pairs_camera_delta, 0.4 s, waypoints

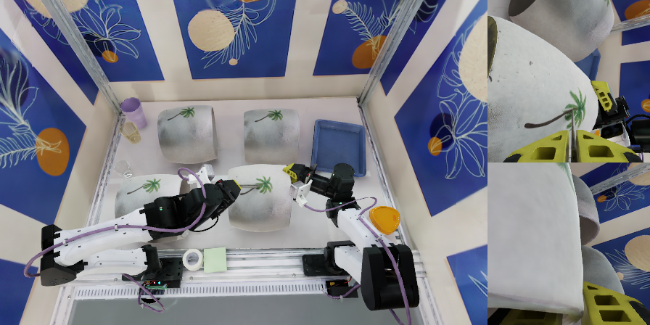R 137 31 888, -87 -33 35, 8 -81 -58, 10. L -23 71 779, 57 -33 76, 53 -56 -64, 4. Camera 988, -2 -50 -86

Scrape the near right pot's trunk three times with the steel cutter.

R: position x=+0 y=+0 z=+0 rotation rx=+0.0 ry=+0.0 rz=+0.0 grip=-4 | L: position x=-23 y=+18 z=+3 rotation rx=+0.3 ry=+2.0 rz=+0.6 grip=-4
